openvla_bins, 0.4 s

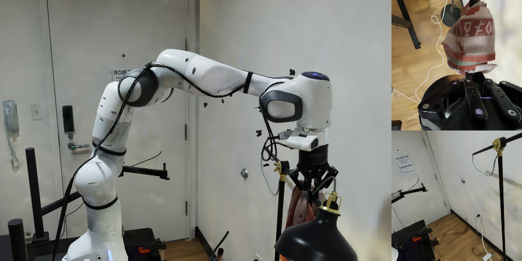R 325 186 1073, 9 94 33, 100 -9 -2, 16. Camera 850, 0 -96 -26

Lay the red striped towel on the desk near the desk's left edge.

128 129 128 128 128 128 1
